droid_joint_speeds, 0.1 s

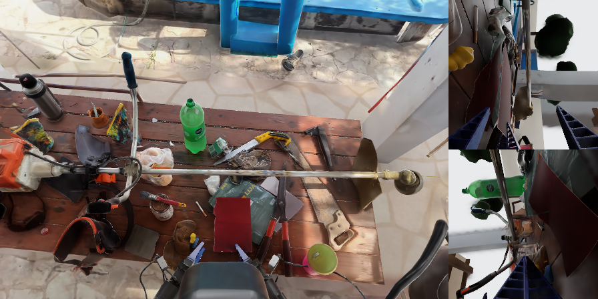R joints 8 -37 51 -92 -42 -39 -22, 301 -88 69, 90 44 -7, -9 1 -100, 2. L joints 18 28 -40 -101 23 -27 16, 292 44 110, 87 -50 -3, 4 -1 100, 86. Camera 57 -19 1254, 49 -2 -87, -2 -100 1

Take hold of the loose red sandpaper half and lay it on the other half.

[-0.02, -0.08, 0.04, 0.01, 0.00, 0.01, 0.12, 1.00, 0.08, 0.27, 0.01, -0.17, 0.02, -0.05, -0.10, 0.00]
